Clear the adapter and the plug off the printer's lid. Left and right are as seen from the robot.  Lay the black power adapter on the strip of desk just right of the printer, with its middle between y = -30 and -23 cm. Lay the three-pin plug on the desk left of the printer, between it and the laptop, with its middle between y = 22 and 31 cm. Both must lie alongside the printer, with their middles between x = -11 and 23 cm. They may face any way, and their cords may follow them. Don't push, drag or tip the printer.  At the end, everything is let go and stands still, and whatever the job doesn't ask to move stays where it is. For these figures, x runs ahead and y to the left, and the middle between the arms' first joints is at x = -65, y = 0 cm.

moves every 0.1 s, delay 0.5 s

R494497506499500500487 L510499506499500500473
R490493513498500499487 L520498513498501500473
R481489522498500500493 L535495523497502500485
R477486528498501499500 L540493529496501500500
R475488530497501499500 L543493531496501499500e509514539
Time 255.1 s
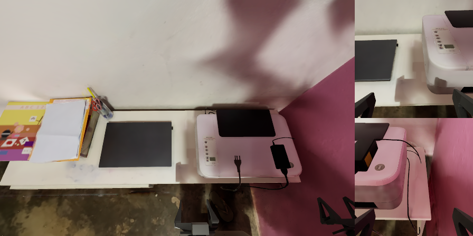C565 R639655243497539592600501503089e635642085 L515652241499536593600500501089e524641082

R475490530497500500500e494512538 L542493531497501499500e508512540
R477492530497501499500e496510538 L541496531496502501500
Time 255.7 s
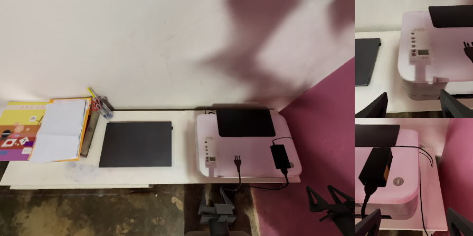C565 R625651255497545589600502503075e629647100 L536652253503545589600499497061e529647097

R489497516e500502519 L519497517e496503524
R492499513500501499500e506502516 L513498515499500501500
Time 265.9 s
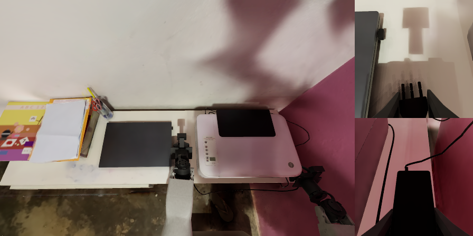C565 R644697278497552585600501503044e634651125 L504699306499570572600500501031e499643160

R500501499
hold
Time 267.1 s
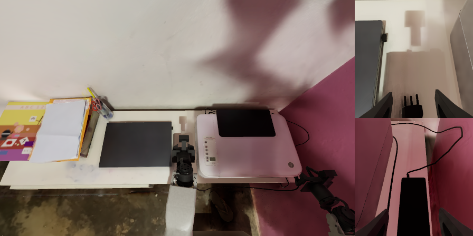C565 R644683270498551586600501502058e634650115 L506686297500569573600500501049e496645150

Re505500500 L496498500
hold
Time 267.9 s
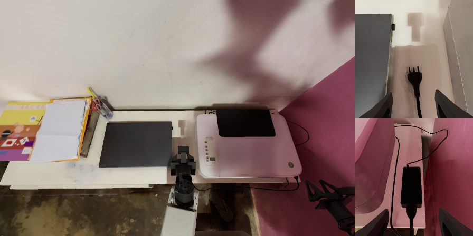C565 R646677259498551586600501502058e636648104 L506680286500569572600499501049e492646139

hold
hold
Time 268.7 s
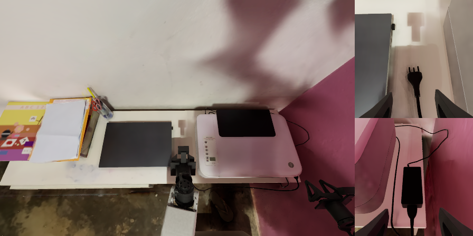C565 R645677259498551586600501502058e636648104 L506680286500569572600499501049e492646139

hold
hold
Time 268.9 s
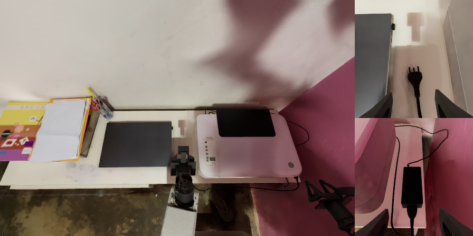C565 R645677259498551586600501502058e636648104 L506680286500569572600499501049e492646139

done
